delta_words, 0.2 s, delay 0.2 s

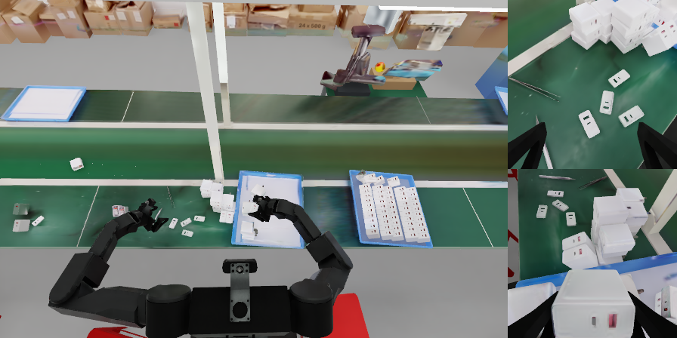R 18 1168 582, -77 57 27, 29 -7 96, 55. L -400 1169 552, 53 64 55, 72 -1 -69, 82. Camera 1338, 2 82 57, 100 -2 0

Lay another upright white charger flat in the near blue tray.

R right 40 down 43 away 1 tipnear 3 cw 2 tipleft 4 close 3 L right 0 open 1
